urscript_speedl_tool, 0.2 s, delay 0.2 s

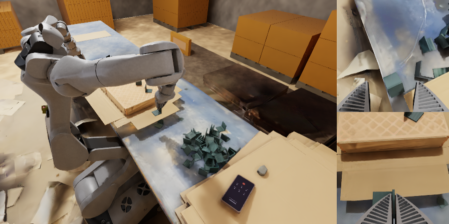R -52 675 864, -23 91 35, 84 0 54, 4. L -738 717 1511, 1 95 31, 97 -9 23, 79. Camera 839, 0 63 77, 100 0 0

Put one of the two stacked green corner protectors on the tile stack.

speedl(in_tool([0.141, -0.012, 0.036, 0.00, 0.00, 0.00]), a=5) # right
rq_move(252) # right
speedl(in_tool([-0.020, 0.029, 0.027, 0.09, -0.10, -0.52]), a=5) # left
rq_move(84) # left
